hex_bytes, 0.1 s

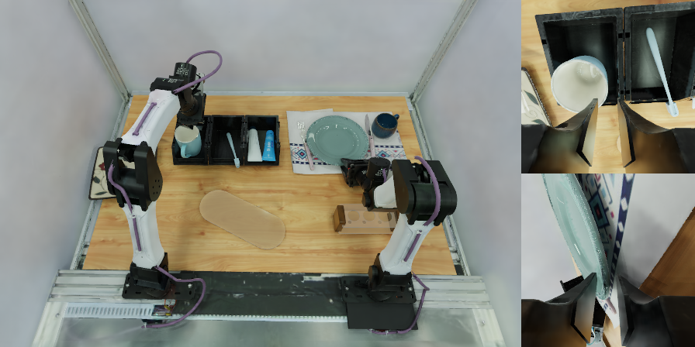R 285 927 580, -6 52 85, 4 85 -52, 23. L -213 793 648, 4 88 47, 100 0 -8, 25. Camera 947, -1 86 51, 100 1 0

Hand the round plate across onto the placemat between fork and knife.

7FC8217AB7EA7F6805B757EB7FC857800800800B74
